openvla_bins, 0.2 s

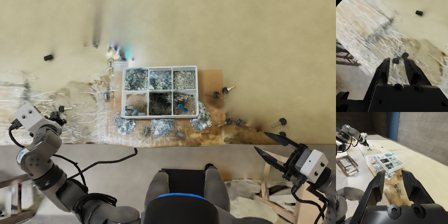R 215 68 500, -78 -52 36, 56 -83 3, 34. L -363 18 684, -40 -36 84, 77 -63 9, 30. Camera 701, -6 -21 -97

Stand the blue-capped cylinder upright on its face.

111 127 142 120 127 111 105 128 128 127 128 128 128 92
